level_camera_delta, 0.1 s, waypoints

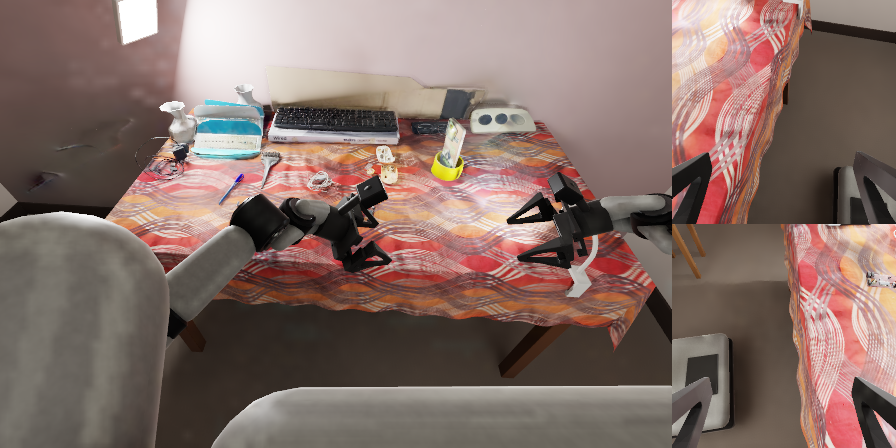R 343 467 412, -81 57 12, 15 0 99, 89. L 80 469 406, 80 58 13, 17 0 -99, 89. Base. Camera 667, 0 72 69, 100 0 0

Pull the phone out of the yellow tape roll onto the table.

R499499500500500501499 L500499499499500499500 B513494502
